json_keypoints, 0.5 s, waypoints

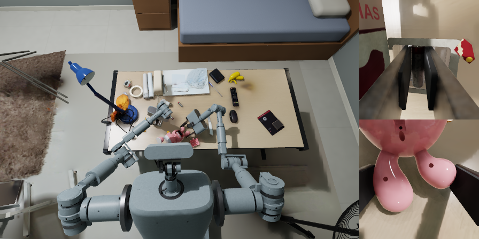R 471 -93 21, -23 60 -77, 91 42 6, 81. L 566 105 19, 6 15 -99, -35 -92 -17, 14. Camera 23 -27 1402, 36 -2 -93, -5 -100 0
{"right": {"points": [498.4, -165.6, 112.9, 425.0, -114.6, 18.2, 516.6, -72.2, 23.9]}, "left": {"points": [558.4, 86.5, 137.8, 560.1, 89.3, 16.7, 572.0, 120.4, 22.3]}}

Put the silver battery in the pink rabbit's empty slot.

{"right": {"points": [498.2, -165.3, 113.1, 427.4, -113.2, 18.4, 514.5, -73.0, 24.1]}, "left": {"points": [557.9, 85.6, 137.5, 560.2, 90.7, 16.8, 570.6, 117.5, 21.7]}}
